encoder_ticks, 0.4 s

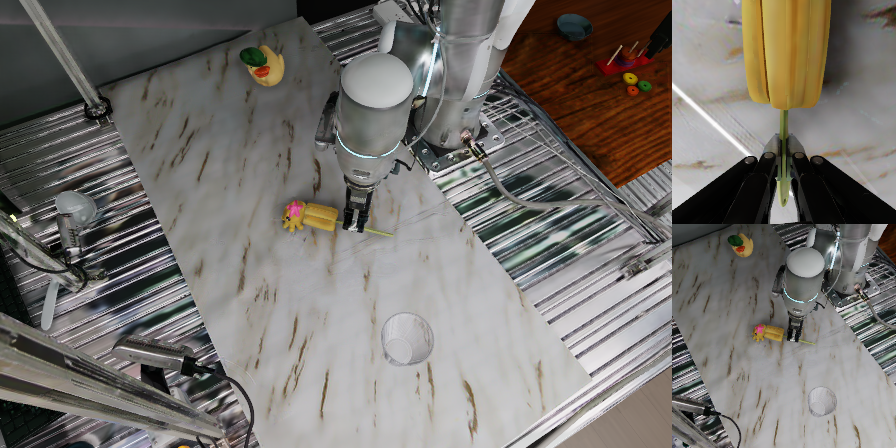R joints 21 -18 15 148 -17 75 90, 349 150 35, 1 0 -100, -64 -77 0, 2. Camera 613 510 896, -24 -39 -89, -88 47 3
2283,1846,2214,3733,1858,2900,3070,2

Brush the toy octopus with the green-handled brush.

2322,1891,2234,3780,1878,2905,3151,0
